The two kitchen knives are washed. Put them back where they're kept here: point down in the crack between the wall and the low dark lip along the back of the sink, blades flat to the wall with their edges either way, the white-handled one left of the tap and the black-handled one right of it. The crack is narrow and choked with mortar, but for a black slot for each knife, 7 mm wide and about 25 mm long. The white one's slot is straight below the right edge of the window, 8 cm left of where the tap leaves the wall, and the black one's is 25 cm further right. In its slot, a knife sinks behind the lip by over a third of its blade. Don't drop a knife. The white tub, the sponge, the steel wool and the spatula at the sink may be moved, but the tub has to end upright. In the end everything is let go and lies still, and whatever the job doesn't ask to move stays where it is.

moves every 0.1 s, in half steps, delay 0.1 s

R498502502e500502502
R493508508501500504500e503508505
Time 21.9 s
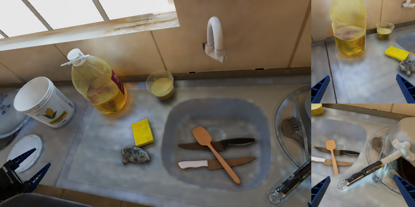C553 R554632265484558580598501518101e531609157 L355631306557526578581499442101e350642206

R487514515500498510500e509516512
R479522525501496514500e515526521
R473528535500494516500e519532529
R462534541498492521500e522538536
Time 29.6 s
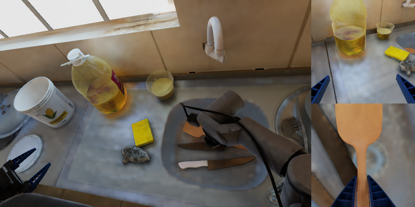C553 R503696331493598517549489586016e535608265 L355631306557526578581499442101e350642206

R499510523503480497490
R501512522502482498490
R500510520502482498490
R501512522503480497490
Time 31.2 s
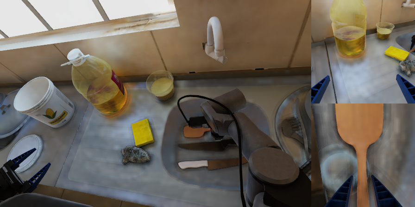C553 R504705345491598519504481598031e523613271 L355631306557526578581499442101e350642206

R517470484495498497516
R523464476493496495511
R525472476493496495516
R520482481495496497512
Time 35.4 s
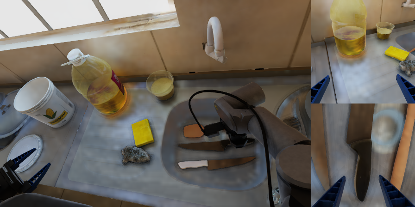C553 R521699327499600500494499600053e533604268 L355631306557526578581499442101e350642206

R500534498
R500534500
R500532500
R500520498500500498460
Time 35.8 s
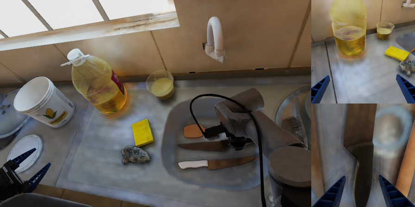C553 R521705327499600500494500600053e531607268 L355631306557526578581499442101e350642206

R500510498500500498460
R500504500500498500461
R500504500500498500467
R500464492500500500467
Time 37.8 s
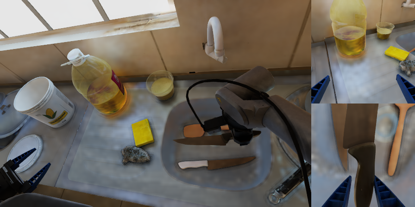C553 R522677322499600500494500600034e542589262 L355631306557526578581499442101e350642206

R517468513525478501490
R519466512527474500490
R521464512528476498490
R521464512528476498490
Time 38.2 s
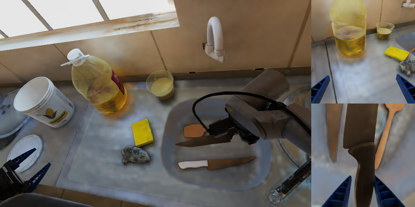C553 R526670325498598519476481595034e550585253 L355631306557526578581499442101e350642206

R519462512529474500490
R521462514528476498490
R523462513528476496490
R520462514530476497490
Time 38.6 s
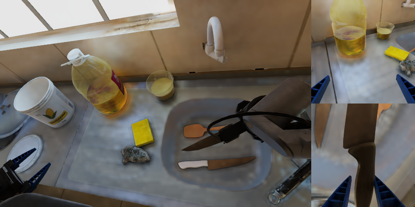C553 R530662328494592538459463583034e556581242 L355631306557526578581499442101e350642206

R522462516530478495490
R523462513527478494490
R522458516527476494490
R524458517530478495490
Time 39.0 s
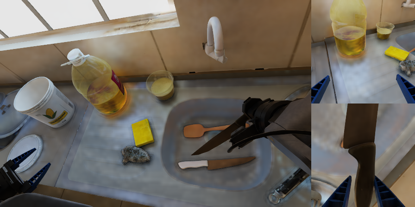C553 R533654332489582556443449564034e560579232 L355631306557526578581499442101e350642206

R525458519529480493490
R524460517529480492490
R523456521529480492490
R528454523528482490490
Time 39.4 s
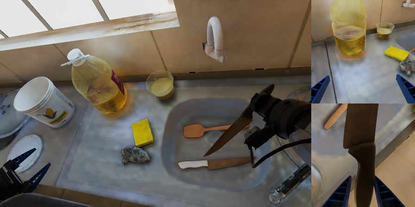C553 R537645337482569570431441541034e561577225 L355631306557526578581499442101e350642206

R528452525530484487490
R528452525530484487490
R528450526530486485490
R529448530531490485490
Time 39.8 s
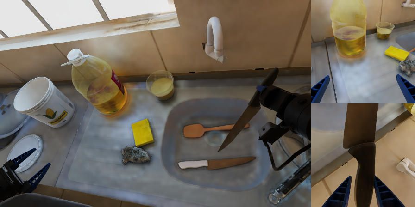C553 R542635342478555581420442517034e562577221 L355631306557526578581499442101e350642206

R528448533531492483490
R526452533529494481490
R522452536528498479490
R521450538530502479490
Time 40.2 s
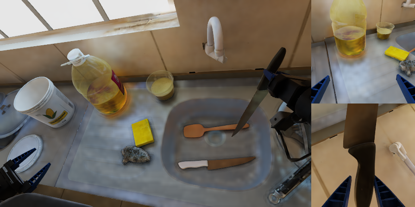C553 R547623349479539590412453500034e562580221 L355631306557526578581499442101e350642206

R517450539530504477490
R517452539527508475490
R513452540525512474490
R509448539525514474490
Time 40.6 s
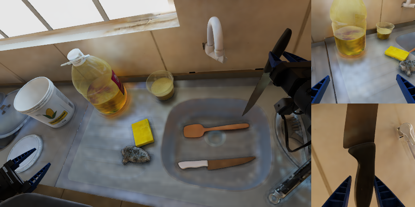C553 R552614356490523597404471497034e562581224 L355631306557526578581499442101e350642206

R502452538523516476490
R500458539521518477490
R498464537520520477490
R498466535520520479490
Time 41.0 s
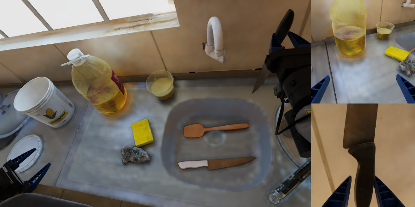C553 R554604364506507600401489507034e560579232 L355631306557526578581499442101e350642206

R494474530518518480490
R498480527516518482490
R499486523511516487490
R498490517508512490490e482498537
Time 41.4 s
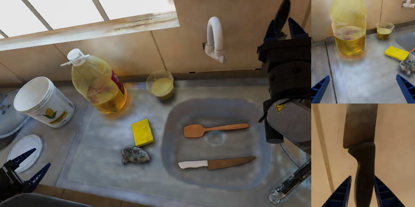C553 R555599369520493598402502520034e557581241 L355631306557526578581499442101e350642206

R496492509505506495490e489494523
R495494505
hold
hold
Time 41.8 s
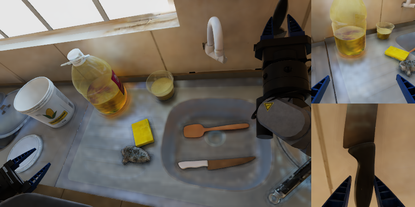C553 R554598371523489597403505524034e555581245 L355631306557526578581499442101e350642206

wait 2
R501502512
R503506524
R502510528
R504512528498498500490
R504512528
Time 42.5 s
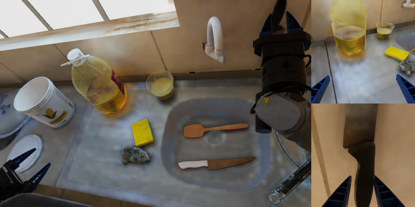C553 R555599375523489597403504524034e553583248 L355631306557526578581499442101e350642206

R505510523
R499520515
R495528505
R495534503
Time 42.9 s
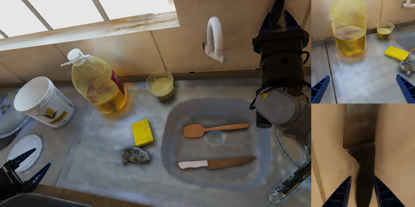C553 R556601379523489597403504523034e552584251 L355631306557526578581499442101e350642206

R497534503
R498528502e495504507
R496528501498498500490e495504507
R495526503
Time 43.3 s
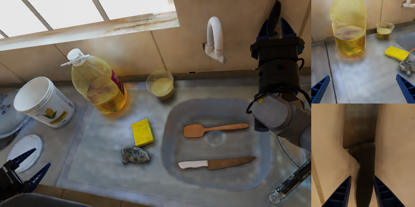C553 R555607379522490597403504523034e550587253 L355631306557526578581499442101e350642206

R495528503
R496532501498500498490
R498526500
R498520500
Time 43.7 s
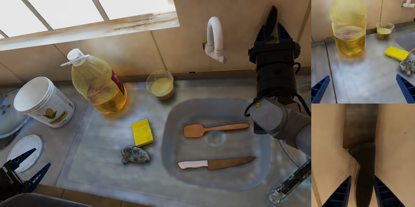C553 R554612380522490597403504522034e549589254 L355631306557526578581499442101e350642206

R498518502
R497518503
R498520500498500500490
R498518500
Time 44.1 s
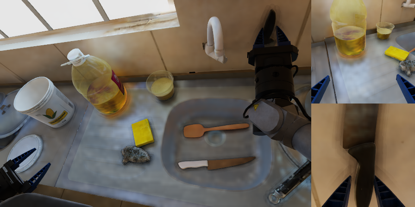C553 R553615381522491597403504522034e548591255 L355631306557526578581499442101e350642206

R498516500
R496516501
R498514500
R498514500
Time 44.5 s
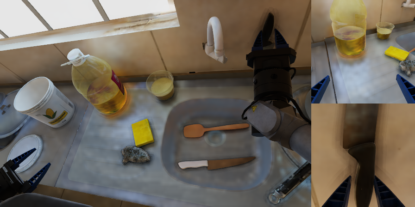C553 R553617381522491597403504522034e548592256 L355631306557526578581499442101e350642206

R498512500
R498512500
R500510500
R500510498
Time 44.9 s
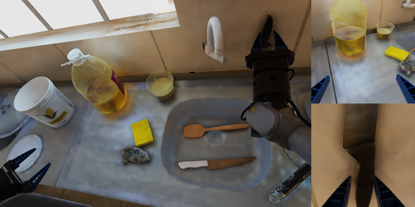C553 R553619381522491597403504522034e547593257 L355631306557526578581499442101e350642206

R498510498
R498512500498500500490
R498512500
R500512500
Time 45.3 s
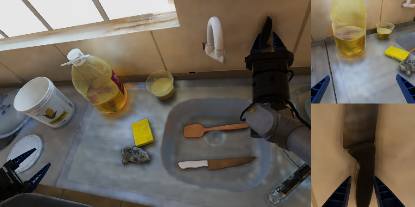C553 R552620381522491597403504522034e547594257 L355631306557526578581499442101e350642206

R498512500
R498512500
R498510500
R500508498
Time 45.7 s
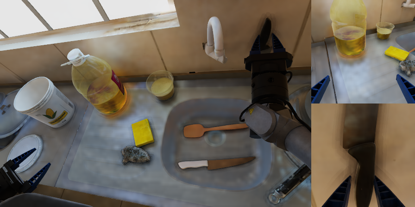C553 R552621381522492597403504522034e546595257 L355631306557526578581499442101e350642206

R500506498
R500504498
hold
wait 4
R500500500498500498537
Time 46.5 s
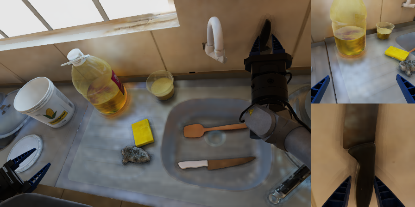C553 R552622381522492597403504522034e546595258 L355631306557526578581499442101e350642206

R500500500498500500537
R502500500500500500532
R500498498500500500512
R499498496
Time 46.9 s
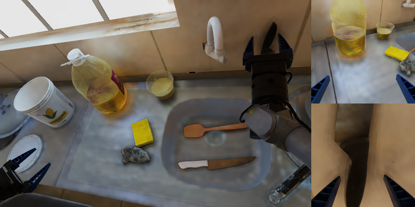C553 R552622381522492597403505522069e547595257 L355631306557526578581499442101e350642206

R499496494
R498484482
R496478472
R491460449500500500511
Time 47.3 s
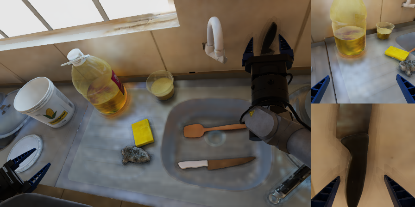C553 R551621379522492597403505522070e549593255 L355631306557526578581499442101e350642206

R486448429500500500511
R489448433502500500511
R488458447500500502506
R494478473
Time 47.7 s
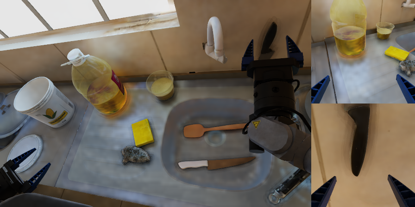C553 R549612366522492597403505523083e554586246 L355631306557526578581499442101e350642206

R498490490
hold
hold
hold
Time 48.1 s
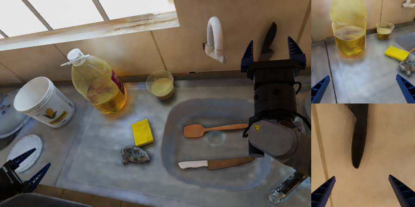C553 R548610364522492597403504523085e556584244 L355631306557526578581499442101e350642206

hold
L502502502e500502502
L510506510499502496500e502506510
L523514520498506490500e503512522
L538522531497508484500e505520532
L552528540494512481500e507524541
L570530548491516477500e510528553
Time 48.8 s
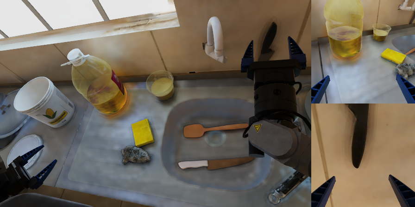C553 R549610364522492597403504523085e556584244 L361634310562523575578492438101e351644211

L587532552488520476500e512528563
L606532554488526476500e516530572
L627532556487530476500e522528579
L647530551485532479500e527526586
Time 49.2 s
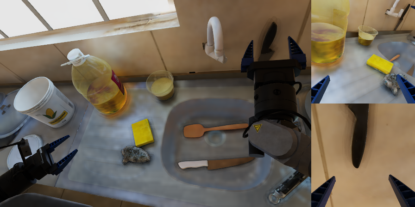C553 R549610364522492597403504523085e556584244 L376641320573519565568477430101e353649221

L663526544484536483500e535522591
L678524534483542487500e538516598
L691520519482546494500e541508602
L699518501484546500500e547500600
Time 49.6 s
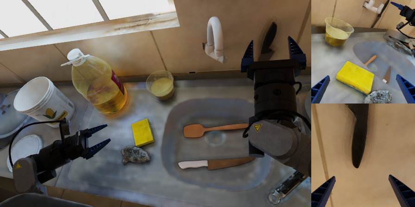C553 R549610364522492597403504523085e556584244 L412648329591516539542458419101e360653242

L698518480485548507500e550494597
L693522463489548515500e555484598
L681526449493548524500e556476596
L665534439496546530500e560468593
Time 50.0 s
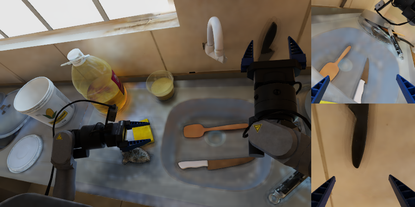C553 R549610364522492597403504523085e556584244 L451653325596526506518452414101e370652261

L643542431500544535500e560462587
L618552431505540542500e561456579
L592560436512538544500e561450572
L568566446517532548500e559448563
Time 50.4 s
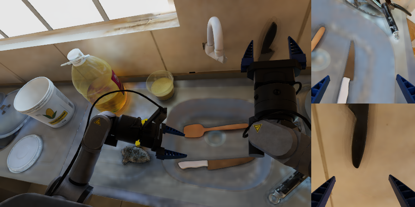C553 R549610364522492597403504523085e556584244 L478663312584551479505455411101e382644277

L543570462521526549500e555446555
L524566478525524548500e552446548
L506564499526518545500e550446540
L493556514530514543500e544448533
